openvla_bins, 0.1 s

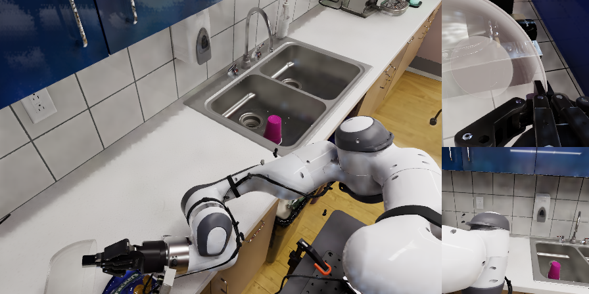R -290 251 694, -93 -5 -36, 28 -74 -62, 3. Camera 881, 0 -70 -72

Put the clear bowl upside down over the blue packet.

128 131 130 128 127 130 1
